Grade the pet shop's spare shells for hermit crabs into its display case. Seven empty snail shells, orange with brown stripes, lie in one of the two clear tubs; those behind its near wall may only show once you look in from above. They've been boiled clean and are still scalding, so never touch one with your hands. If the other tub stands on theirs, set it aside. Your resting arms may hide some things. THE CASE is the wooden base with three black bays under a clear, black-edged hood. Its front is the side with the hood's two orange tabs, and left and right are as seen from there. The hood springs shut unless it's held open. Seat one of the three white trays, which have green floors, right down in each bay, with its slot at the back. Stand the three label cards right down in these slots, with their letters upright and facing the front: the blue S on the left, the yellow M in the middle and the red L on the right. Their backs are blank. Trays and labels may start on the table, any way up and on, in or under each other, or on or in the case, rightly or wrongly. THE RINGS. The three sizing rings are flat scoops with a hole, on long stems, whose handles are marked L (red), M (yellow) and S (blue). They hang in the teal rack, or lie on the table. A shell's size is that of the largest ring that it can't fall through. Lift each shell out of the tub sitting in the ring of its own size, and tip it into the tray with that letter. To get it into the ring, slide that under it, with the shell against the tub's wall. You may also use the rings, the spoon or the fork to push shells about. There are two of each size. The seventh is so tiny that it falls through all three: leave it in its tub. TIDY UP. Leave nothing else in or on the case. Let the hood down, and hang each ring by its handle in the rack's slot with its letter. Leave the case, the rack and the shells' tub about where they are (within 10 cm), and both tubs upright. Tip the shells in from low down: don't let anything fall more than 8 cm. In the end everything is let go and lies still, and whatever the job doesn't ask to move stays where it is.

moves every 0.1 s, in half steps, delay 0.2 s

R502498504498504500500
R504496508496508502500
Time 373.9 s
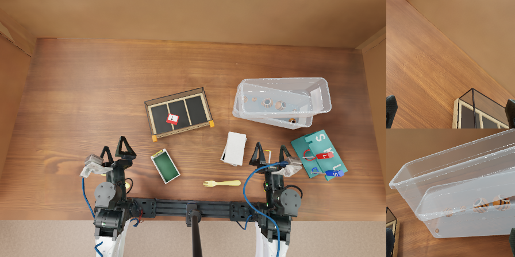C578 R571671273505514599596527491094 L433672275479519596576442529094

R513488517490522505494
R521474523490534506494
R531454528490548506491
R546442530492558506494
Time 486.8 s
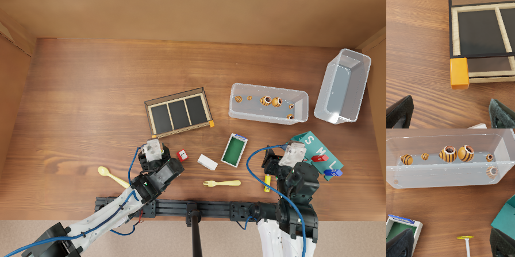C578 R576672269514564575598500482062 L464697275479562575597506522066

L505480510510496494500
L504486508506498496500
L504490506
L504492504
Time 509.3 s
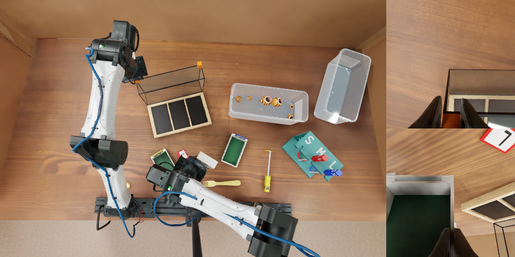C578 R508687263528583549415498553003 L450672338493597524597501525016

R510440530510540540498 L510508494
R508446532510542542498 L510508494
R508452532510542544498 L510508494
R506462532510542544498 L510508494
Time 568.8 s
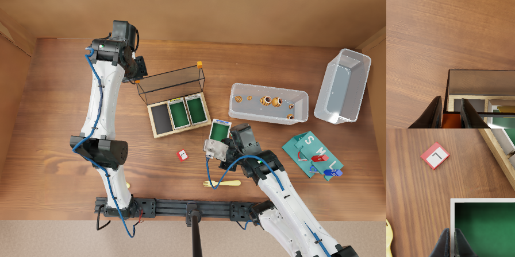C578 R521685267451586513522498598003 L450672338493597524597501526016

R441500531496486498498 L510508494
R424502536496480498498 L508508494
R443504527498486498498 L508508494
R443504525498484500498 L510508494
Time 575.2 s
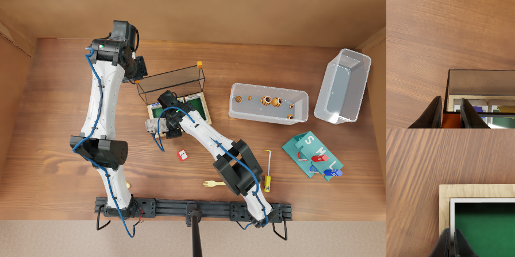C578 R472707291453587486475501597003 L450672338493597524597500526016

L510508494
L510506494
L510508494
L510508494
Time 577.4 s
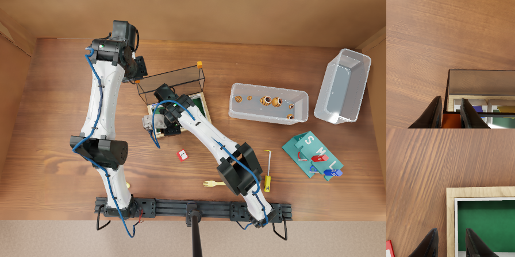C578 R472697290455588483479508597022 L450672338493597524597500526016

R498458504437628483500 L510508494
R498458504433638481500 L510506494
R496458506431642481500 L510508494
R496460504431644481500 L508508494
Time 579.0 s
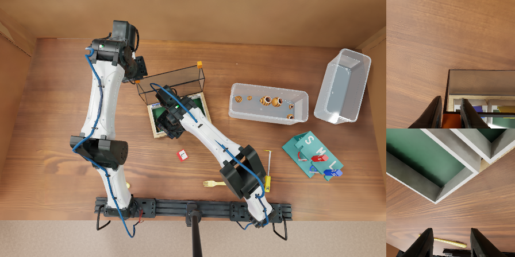C578 R474696286457588481574523437033 L450672338493597524597500526016

R556500455484532491514 L508508494
R556500457484532491507 L508508494
R552500461486530493514 L510508494
R546498466488528493514 L510508494
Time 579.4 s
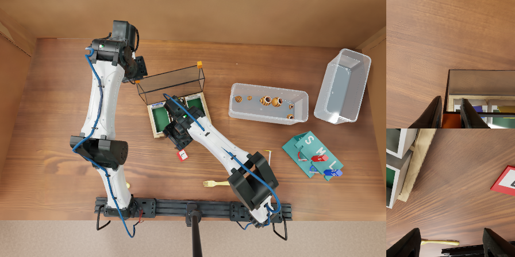C578 R482698277460589477566511426051 L450672338493597524597500526016

R545498470488528493507 L510508492
R539496478492526494500 L510508494
R533494486494522496500 L510508492
R524498493498516500500 L510508494
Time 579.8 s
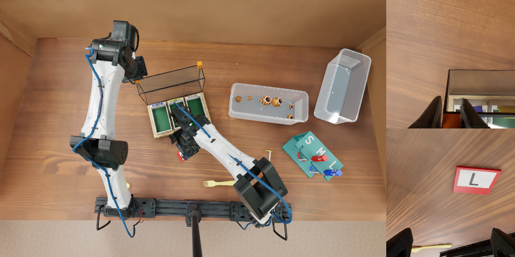C578 R489701270463589474557500418064 L450672338493597524597500526016

R518502499500512502500 L510508494
R516504499500510500500 L510508494
R516504501500510500500 L510508494
R514506501502510500500 L508508494
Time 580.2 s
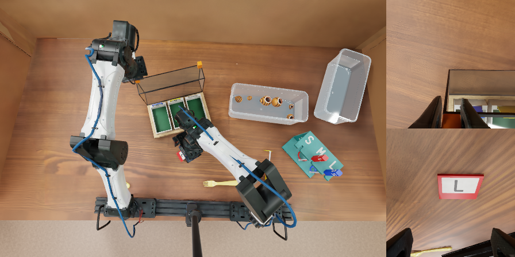C578 R491703268462589473554498416064 L450672338493597524597500526016

R516508499500510500500 L510506494
R516504499500508500500 L510506494
R514500503500508500500 L510506494
R512496505502508500500 L508508494
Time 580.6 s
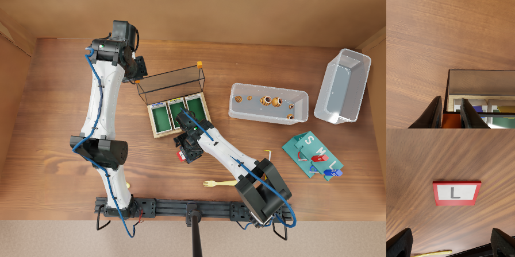C578 R491705267462589473553497415064 L450672338493597524597500526016

R512496505502508500500 L510508494
R512496503502508500500 L510508494
R512496503502506500500 L510508494
R510492503 L510508494
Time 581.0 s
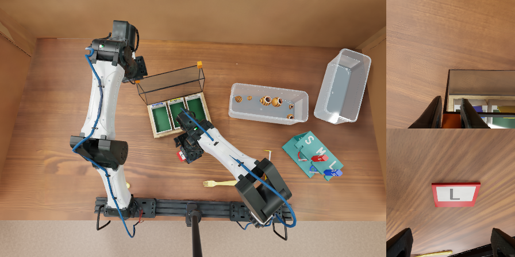C578 R492705267462589473552497415064 L450672338493597524597500526016

R504490506 L510508494
R502494504 L510508494
L508506494
L510508494
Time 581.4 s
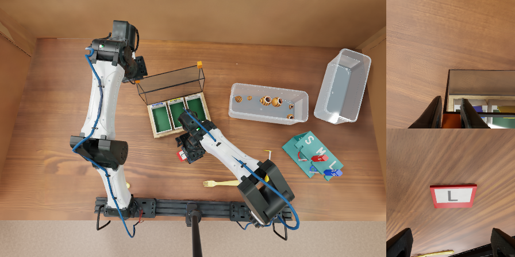C578 R493705268461588475550498414064 L450672338493597524597500526016

L510508494
L510508494
L510508494
R502506500 L510508494
R504512498 L508506494
R508526496 L510508494
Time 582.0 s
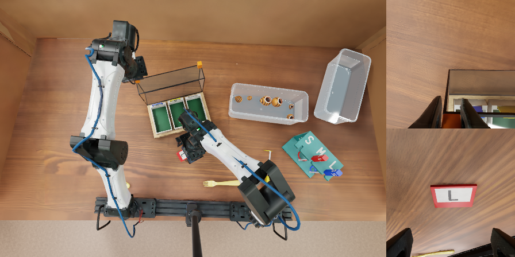C578 R493705268461588475550498414064 L450672338493597524597500526016

R510534495502496500500 L510508494
R508528496 L510508494
R508530496 L510508494
R504530496 L508508494
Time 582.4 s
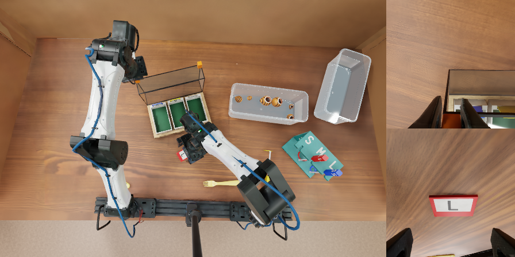C578 R494708268460588476550499413064 L450672338493597524597500526016

R506534494 L508506494
R506534494496496496500 L510508494
R506536494496496494500 L510508494
R504540498496496494500 L508506494
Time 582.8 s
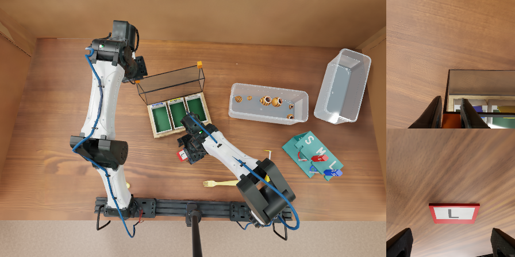C578 R494710268459588478550501413064 L450672338493597524597500526016

R502542498496496494500 L510506492
R502538496496496496500 L510508494
R504530494496496496500 L510508494
R504526492496496496500 L510508494
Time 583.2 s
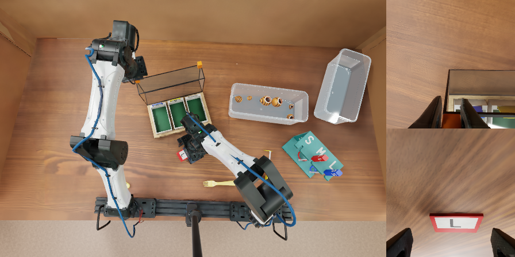C578 R493712269459589478550501413064 L450672338493597524597500526016

R506524492494496496500 L508508494
R506524492494496496500 L508508494
R506524492494496496500 L510508494
R504520494496496496500 L510508494
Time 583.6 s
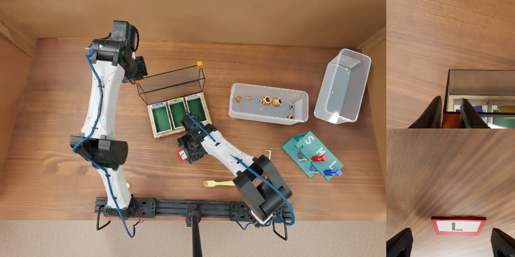C578 R493713269459589478550501413064 L450672338493597524597500526016

R502510498 L510508494
R500504498 L510508494
R500504498 L510508494
R498504500 L510508494
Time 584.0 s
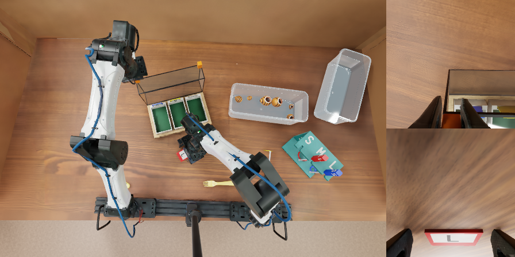C578 R494715268461589476551500414064 L450672338493597524597500526016

R498504500 L510508494
R498504500 L510506494
L510506494
L508508494
L510506494
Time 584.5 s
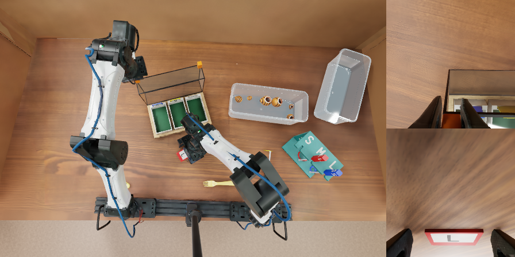C578 R494715268460588476551500414064 L450672338493597524597500526016

R502504502 L510508494
R502504502 L510508494
R502504502500500498468 L508508494
R502504500502500498468 L510508494
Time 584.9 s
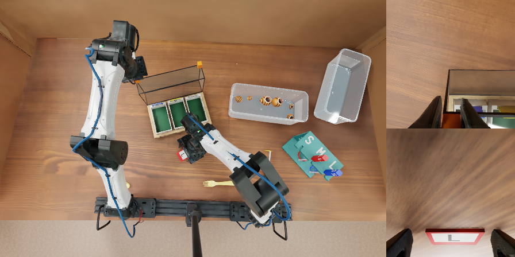C578 R494715268460588475552500414064 L450672338493597524597500526016

R504504500502502498484 L510508494
R508504498500502496491 L510508494
R508504498500500496491 L510508494
R506504498500502496491 L510508494
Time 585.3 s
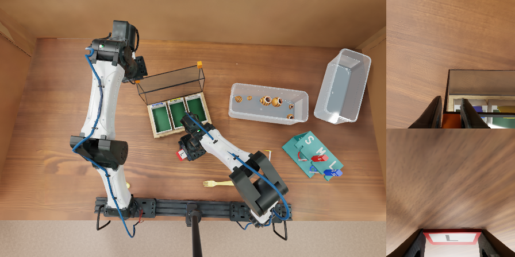C578 R493715268459588475552500414043 L450672338493597524597500526016

R506504500 L510508494
R506504500 L510508494
R506504498 L510508494
R506504498 L510508494
R506504498 L510506494
R506504498 L510508494
R506504498 L510508494
R506504498 L508508492
R506504498 L508506494
R506504498 L510508494
R506504498 L510508494
R506504498 L510506494
R506504498 L510506494
R498486508504500500490 L510506494
R491468516506500502490 L508506494
R493440514506500502490 L510508494
R495410512506500502490 L510508494
R489388521514496505490 L510508494
R474368537525490513490 L510508494
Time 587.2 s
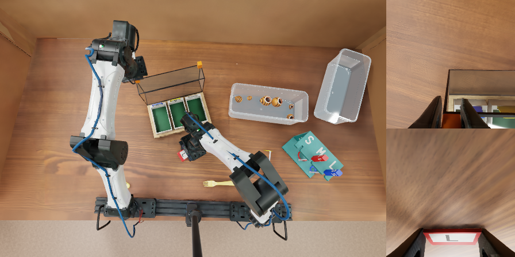C578 R496714267465590473551494414043 L450672338493597524597500526016

R469368556535482514490 L510508494
R473378559541474510490 L510508494
R475390563546468508490 L510508494
R475394565550464505490 L510508494
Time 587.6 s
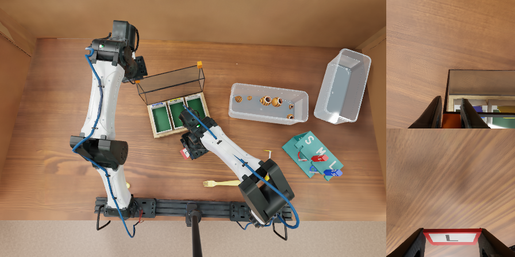C578 R499702272474594479554496416043 L450672338493597524597500526016

R475400565550462505490 L510508494
R477406565550462503490 L510508494
R479418563550462501490 L510508494
R481428561550462501490 L510508494
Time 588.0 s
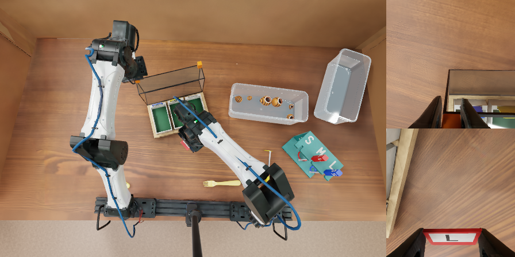C578 R499696281483598496567508426043 L450672338493597524597500526016

R481434561550460499490 L510508494
R479436565550460501490 L510506494
R481436563550460499490 L510506494
R483438559548460498490 L510508494
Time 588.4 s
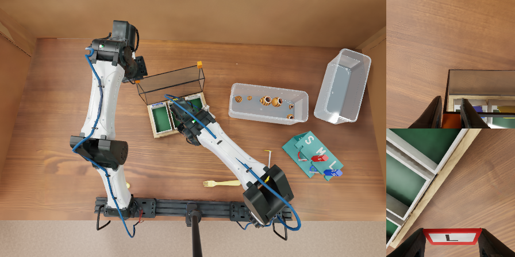C578 R501695289491599511577514438043 L450672338493597524597500526016

R487444553546460496490 L510508494
R489446551546460494490 L510508494
R488446549546460494490 L510508494
R490444549546460492490 L510508494
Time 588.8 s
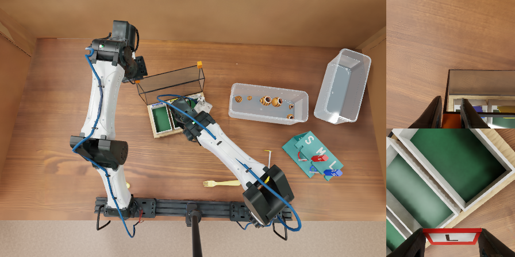C578 R501694299494595532587521456043 L450672338493597524597500526016

R490442549544460492490 L510508494
R491440551544460490490 L510508492
R493440552544460490490 L510508492
R493440552544460490490 L510508492
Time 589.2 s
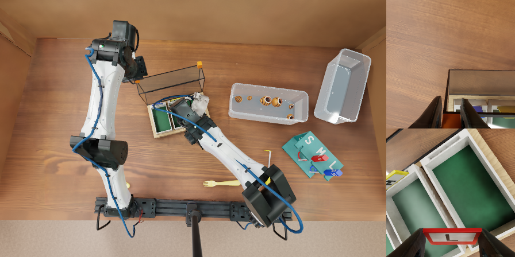C578 R501694308495586550595520475043 L450672338493597524597500526016

R497442554543460488490 L510508492
R499442554543460488490 L510508492
R497442552543460486490 L510508492
R495444552543460486490 L510508492
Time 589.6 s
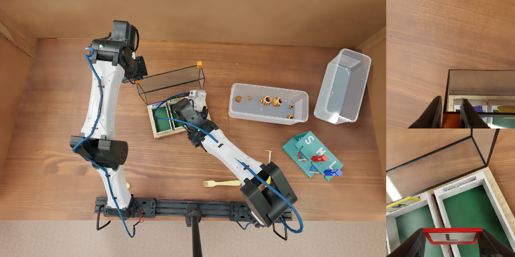C578 R502694316492574567599516494043 L450672338493597524597500526016

R493448550543460484490 L510508492
R493458550541460482490 L510508494
R490484535527466483490 L508508492
R485508521515470487490 L510508494
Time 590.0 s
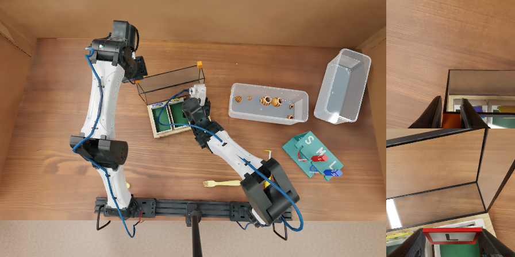C578 R503689326487556582599508511043 L450672338493597524597500526016

R479510511510474494490 L510508494
R474500507506476500490 L510508494
R474492505506480504490 L510506494
R472488505504482506490 L508506494
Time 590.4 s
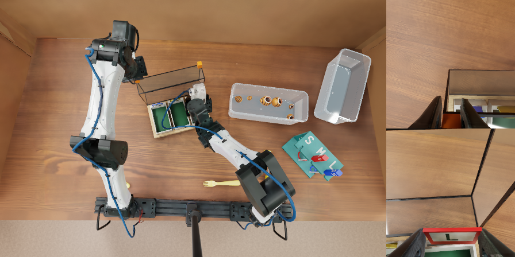C578 R505694329486551585598497518043 L450672338493597524597500526016

R474490503504484508490 L508508494
R474492503504484508490 L510506494
R474492503504484508490 L510508494
R474486505502484508490 L508506494
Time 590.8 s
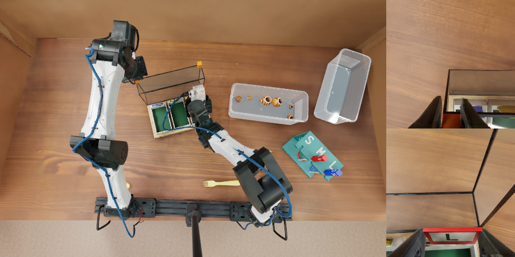C578 R505696329485550585598496519043 L450672338493597524597500526016

R472478505503484510490 L510508494
R472474505505486510490 L510508494
R472474505505486510490 L510508494
R472474505503484510490 L510508494
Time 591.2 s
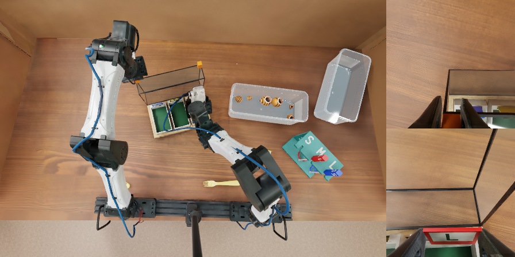C578 R505698329485551585598496520043 L450672338493597524597500526016

R474474505502484508490 L510506494
R476474505504486508490 L510508494
R478474505504488508490 L510508494
R480474505504492506490 L510506494
R488476505504496504490 L510508492
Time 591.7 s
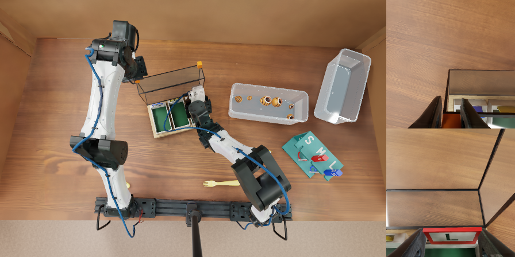C578 R504698329481551584597497524043 L450672338493597524597500526016

R492476506 L510508494
R496476508 L510508494
R496478506 L510506494
R498482504 L510508494
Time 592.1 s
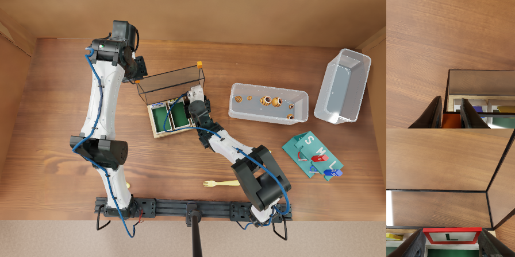C578 R502697329478550584596499527043 L450672338493597524597500526016

R500486502 L510506494
R500490502 L510506494
R500494502 L510506494
L510508494
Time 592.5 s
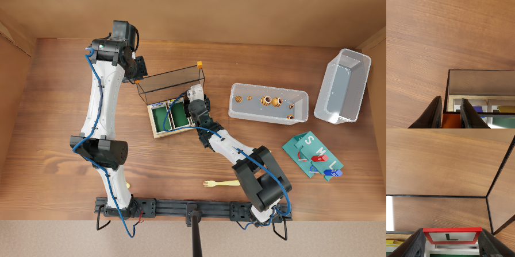C578 R502695330477549584596499527043 L450672338493597524597500526016

L510506494
L510508494
L510506494
R506504500500502500490 L510508494
R508508500498502502490 L510508494
R510514499498504504490 L510508494
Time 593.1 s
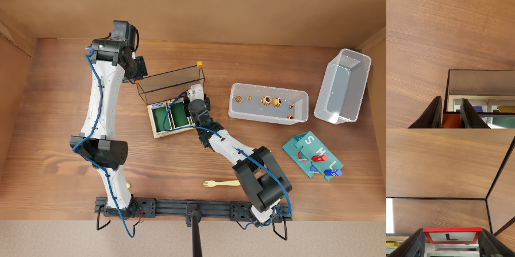C578 R502695330477549584596499526043 L450672338493597524597500526016

R514518501498504504490 L510508494
R514522499496504504490 L510506494
R514526495494504502490 L510506494
R510528494494502502490 L508506494
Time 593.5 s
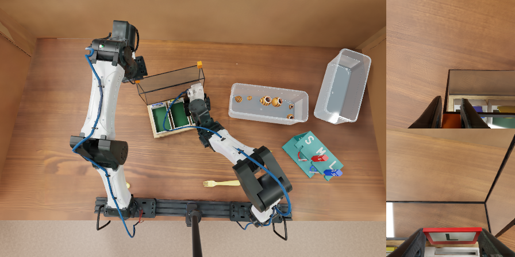C578 R502694331477547585597500526043 L450672338493597524597500526016

R508528492494502500490 L508506494
R508528492494502500490 L510506494
R510530492494502500490 L510508494
R510530492494502500490 L510508494
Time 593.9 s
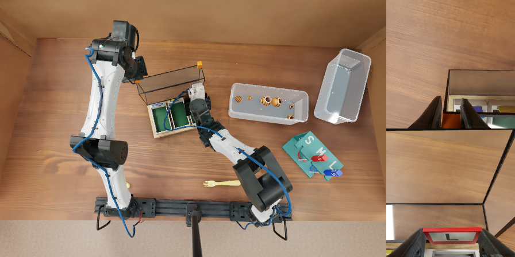C578 R502694331477546586597500525043 L450672338493597524597500526016

R508530492494500498490 L510508494
R506524494494500498490 L510508494
R502520496 L508506494
R500518496 L510506492
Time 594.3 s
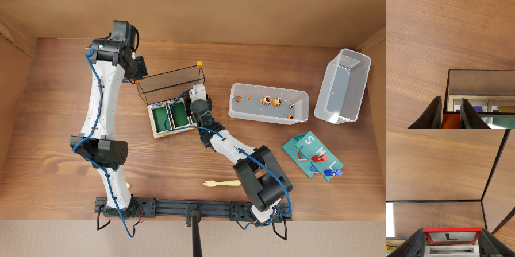C578 R503695331478547585597501524043 L450672338493597524597500526016

R500516496 L510508494
R500510498 L510508494
R498504500 L510506494
L510506494
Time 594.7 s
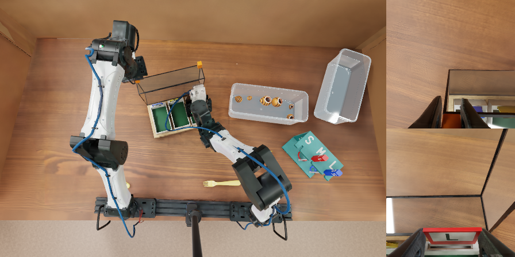C578 R504697330478548585597501524043 L450672338493597524597500526016

L510506494
L510508494
R496498500 L510506494
R494500500500498502490 L510508492
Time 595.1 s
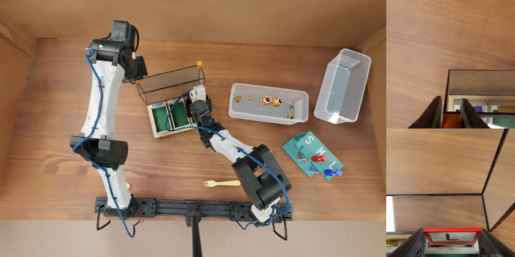C578 R504697330478549584597501525043 L450672338493597524597500526016

R494498500 L510506494
R494498500 L508506492
R496496502 L510508494
R496496502 L510508494
R498496502 L510508494
R498496502 L510508494
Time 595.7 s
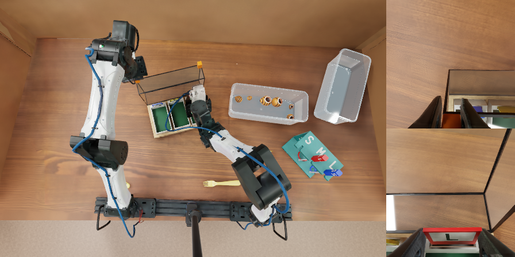C578 R503698330477549584597502525043 L450672338493597524597500526016

R498496502 L510506494
R498496502 L510508492
R498496502 L508506494
R498496502 L510508494
R498496502 L510506494
R498496502 L510508494
R498496502 L510506494
R498500502 L510508492
R498504500 L510506494
R500510500498500498490 L508508492
R502516498 L510506494
R502518498496500496490 L510508492
R502514498 L510506494
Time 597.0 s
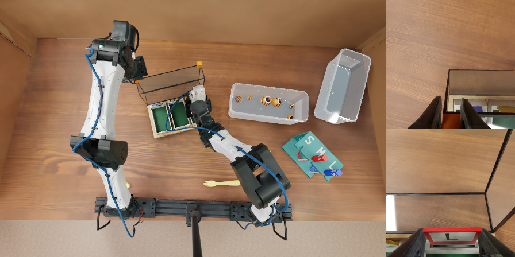C578 R503698330477549584597502525043 L450672338493597524597500526016

R502520498 L510508492
R502526496496500496490 L510508494
R502526496494500496490 L508508492
R504526494494500494490 L508506494
R504526494494500494490 L510508492
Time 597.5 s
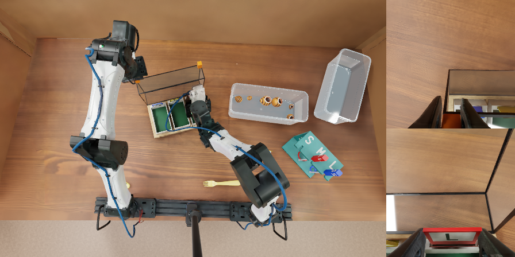C578 R503699330477548584597502525043 L450672338493597524597500526016

R504526494494500494490 L510506494
R504526494494500494490 L508508494
R504526494494500494490 L510506494
R504524494494500494490 L510506494
R502508496 L508508494
R502506498 L510506494
R502504498 L510506494
